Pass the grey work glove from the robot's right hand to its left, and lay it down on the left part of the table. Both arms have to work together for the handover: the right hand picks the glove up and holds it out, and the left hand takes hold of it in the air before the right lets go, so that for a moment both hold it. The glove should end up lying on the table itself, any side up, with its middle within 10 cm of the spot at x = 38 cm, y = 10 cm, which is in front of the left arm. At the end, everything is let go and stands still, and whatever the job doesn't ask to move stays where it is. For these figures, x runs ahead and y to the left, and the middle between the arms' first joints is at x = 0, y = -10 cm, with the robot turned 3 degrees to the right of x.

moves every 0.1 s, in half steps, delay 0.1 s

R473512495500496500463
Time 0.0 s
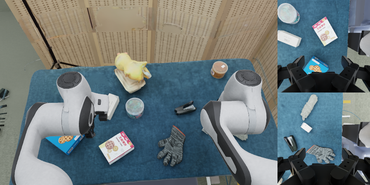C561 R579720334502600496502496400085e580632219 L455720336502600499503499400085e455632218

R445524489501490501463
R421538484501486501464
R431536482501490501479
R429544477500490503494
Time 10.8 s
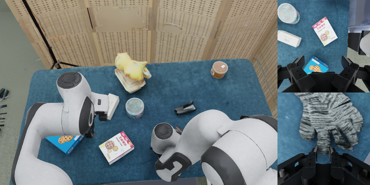C561 R524792325501600500546500411024e563633285 L455720336502600499503499400085e455632218

R512444505 L515504519505508486475
R517414505 L523508528507514477477
R519418506 L523508526504512480491
R529404504506498500490 L526514528504514477500
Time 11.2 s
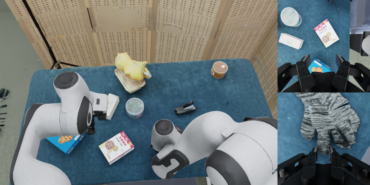C561 R524786326500600497545498411024e566631280 L456719338508600502499502400060e454632219

R537400498506498500490 L530516532504514474500
R543394493 L534516538504516471500
R539416489506498500490 L526516531501514477500
R540414490507498501490 L526514534501514477500
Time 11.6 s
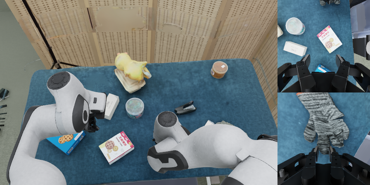C561 R527774329500600497546498411024e569626265 L459720341518598504494505400060e451631221

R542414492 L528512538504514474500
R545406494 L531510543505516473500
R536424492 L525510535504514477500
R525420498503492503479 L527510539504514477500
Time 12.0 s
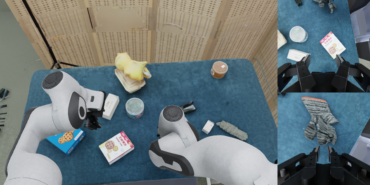C561 R532763330501600499546498411009e573625252 L462721344529596505488509401060e448630226

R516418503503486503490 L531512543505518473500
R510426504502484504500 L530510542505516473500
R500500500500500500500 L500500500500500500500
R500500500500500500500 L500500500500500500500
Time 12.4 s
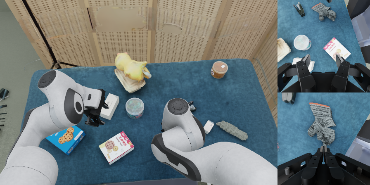C561 R534753333502600500550499413001e575625244 L465722348538592505484512402060e446629229

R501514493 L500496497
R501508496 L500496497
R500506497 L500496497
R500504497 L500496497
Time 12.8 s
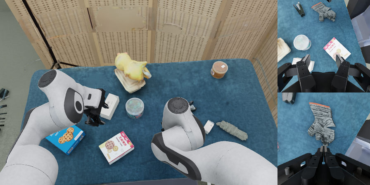C561 R534754332502600499550498413001e575625244 L465722348538592505484512402060e446628230

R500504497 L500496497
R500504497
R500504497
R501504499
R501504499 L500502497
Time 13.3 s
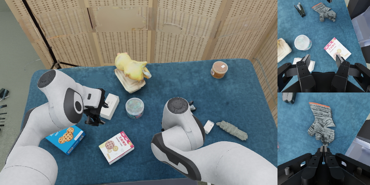C561 R534754332502600499550498413001e575625244 L465721348538592506484513402060e446629229

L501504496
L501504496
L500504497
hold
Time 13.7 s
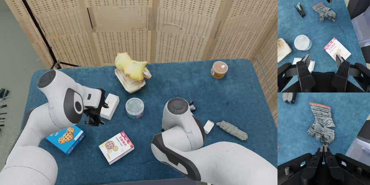C561 R535755332502600499550498413001e575625244 L465722347538592505484512402060e446629229

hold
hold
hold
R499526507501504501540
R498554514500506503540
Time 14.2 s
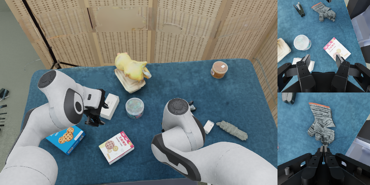C561 R535755332502600500549499413001e574625246 L465722347538593505484512402060e446629229

R500574518500508503540
R500580518497508500534
R500574518497506500521
R498550514497504500509
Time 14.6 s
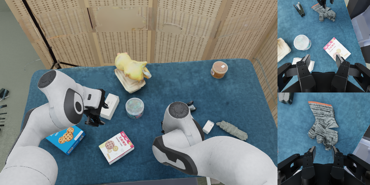C561 R535765334500600501545501411048e572625254 L465722347538593505484512402060e446629229

R497536516
R498526517
R496520520501502499500
R496518520
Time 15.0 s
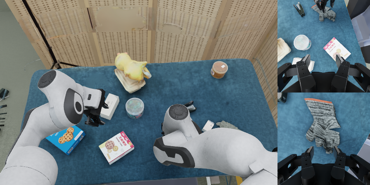C561 R535771335500600500544500410048e571626262 L465722347538593505484512402060e446629229

R495518517
R495520517
R495520517
R495520517499500499500
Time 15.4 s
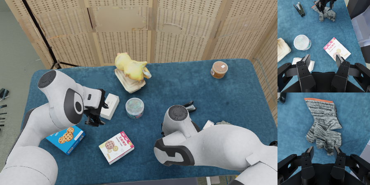C561 R535774336500600501543501410048e571626266 L465722347538593505484512402060e446629229

R497514516
R497508516
R497502516
R497500513
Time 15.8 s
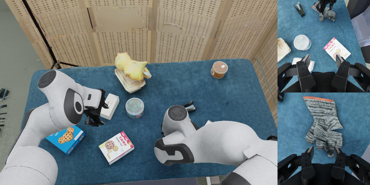C561 R535776336500600500542500409048e570627269 L465722347538593505484512402060e446629229

R497498513
R498498511
R498500511
R499500507
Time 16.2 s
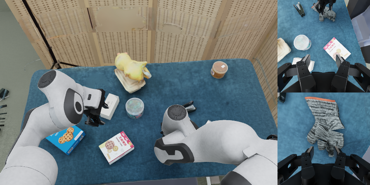C561 R535775337500600501543501410048e570627269 L465722347538593505484512402060e446629229

hold
hold
hold
hold
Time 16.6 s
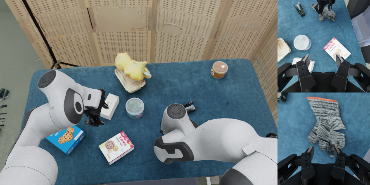C561 R534776338500600500543500410048e570627270 L465722347538593505484512402060e446629229

hold
hold
R503512500
R504524501
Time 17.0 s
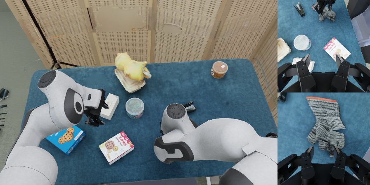C561 R534776338500600500543500410048e570627271 L465722347538593505484512402060e446629229

R504536501
R502540504
R499540504
R496530504
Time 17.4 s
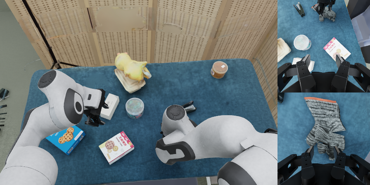C561 R536780337502600499543499410048e570628275 L465722347538593505484512402060e446629229

R495524506
R495520506
R495518506
R496520504
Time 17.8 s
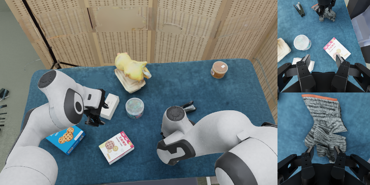C561 R536783338502600499543498410048e570629279 L465722347538593505484512402060e446629229

R496520504
R495514503502500504460
R492510503502500504460
R492504503503500503460
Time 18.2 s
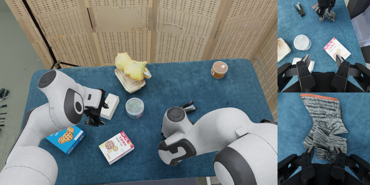C561 R536785338501600499543498410032e570630282 L465722347538593505484512402060e446629229

R492502503503500503468
R492502503503500503472
R492502503503500503472
R493502502503500503472
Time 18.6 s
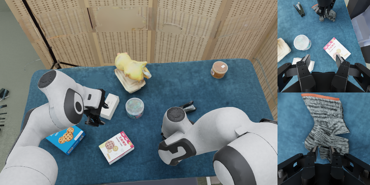C561 R536785338501600500543499410029e570630282 L465722347538593505484512402060e446629229

R496502499
R497502497
hold
hold
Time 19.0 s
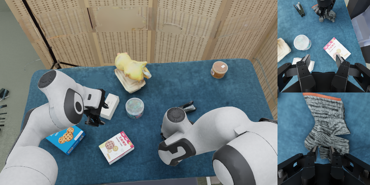C561 R535785339500600500543500410029e570631283 L465722347538593505484512402060e446629229

hold
R503500497
R503500497
R503500497
R503500497
R503500497
R503500497
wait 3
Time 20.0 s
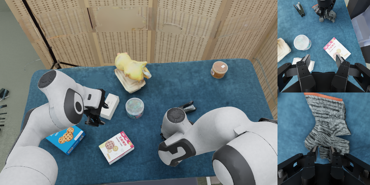C561 R535785338500600500543500410029e570631283 L465722347538593505484512402060e446629229

hold
hold
hold
hold
R500498500500500500515
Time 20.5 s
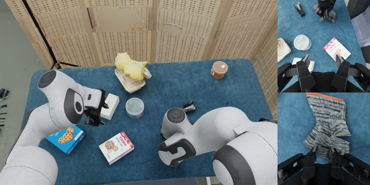C561 R535785338500600500543500410029e570631283 L465722347538593505484512402060e446629229

R500498500500500500515
R500498500500500500515
R500498500500500500509
hold
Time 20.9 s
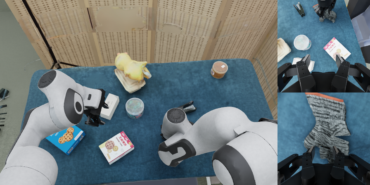C561 R535786338500600500543500410043e570631283 L465722347538593505484512402060e446629229

R500496503
R499496504
R499496504
R499496504
R499496504
R499496504
R506500505500510500500
R510502506500522500500
R513504506500526500500
R512510505500526500500
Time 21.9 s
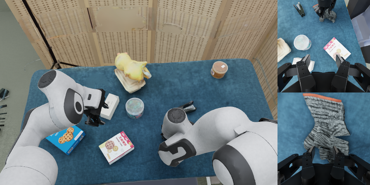C561 R536786338500600500536500407043e570631283 L465722347538593505484512402060e446629229

R510514504500524500500
R506518500500520500500
R500518497500514500500
R497518495497508500500
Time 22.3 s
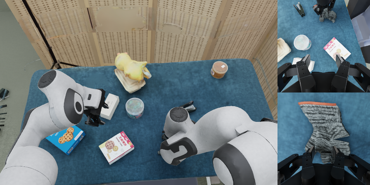C561 R538786340500600501526501403043e570631283 L465722347538593505484512402060e446629229

R495520493
R497518492
R495518493
R495518493
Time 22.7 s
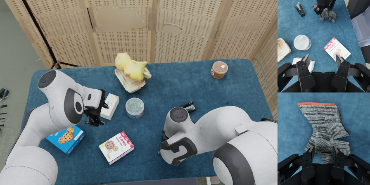C561 R538786339500600501525501403043e570631284 L465722347538593505484512402060e446629229

R497516495
R496512499
R496508502
R497502503
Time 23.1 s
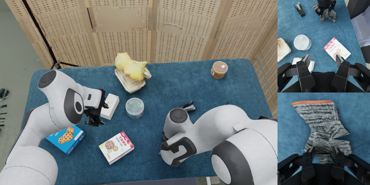C561 R538788338500600499524499403043e570632285 L465722347538593505484512402060e446629229

R498498506
R498496506
R499496504
hold
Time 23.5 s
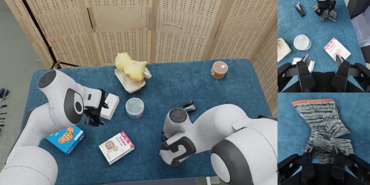C561 R538788339500600499524500403043e569632286 L465722347538593505484512402060e446629229

hold
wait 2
R501498496501498499495
R502496494501498499495
R502496494500500500460
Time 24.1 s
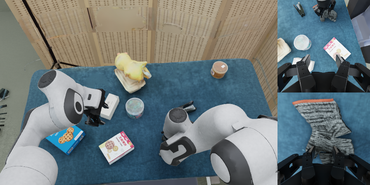C561 R537788339500600500525500403038e569632286 L465722347538593505484512402060e446629229

R502496494500500500462
R504496496500500500463
R504496496500500500472
R504496496500500500473
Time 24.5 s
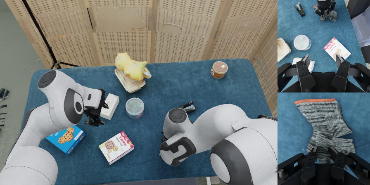C561 R537788339500600500525500403026e569632286 L465722347538593505484512402060e446629229

R504496496500500500473
R504496496500500500473
R504496496
R504496496
R504496496
R504494496
